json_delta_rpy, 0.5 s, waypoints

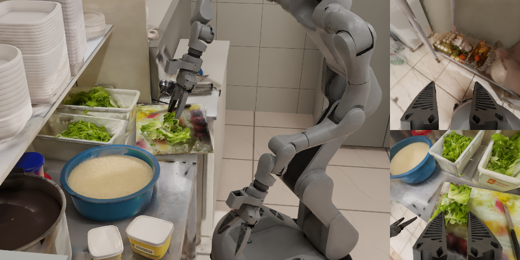R 455 -226 114, 41 11 -91, -2 -99 -13, 71. L 436 241 -191, 48 2 -88, 2 -100 -1, 119. Base. Camera 1092 1434 1101, -34 -78 -52, -92 40 0

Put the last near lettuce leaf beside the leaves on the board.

{"right": {"position": {"x": -0.9, "y": 2.1, "z": 22.3}, "rotation": {"roll": -1.4, "pitch": 2.1, "yaw": -0.6}, "grip": 0.46}}
